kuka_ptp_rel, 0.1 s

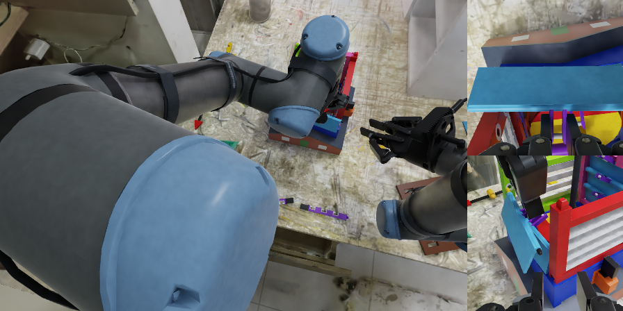R joints -81 -127 -141 51 129 -26, 485 -144 211, 51 72 -47, 82 -58 1, 26. L joints -105 -111 -113 -33 90 -182, 539 -20 198, 22 -6 -97, 24 97 0, 13. Camera 91 7 885, 36 21 -91, 23 -96 -13

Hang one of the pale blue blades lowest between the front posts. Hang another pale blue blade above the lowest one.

R: GRIP(26.0)
L: PTP_REL {A1 0.01, A2 -0.08, A3 0.07, A4 0.02, A5 0.00, A6 0.01}
L: GRIP(0.0)
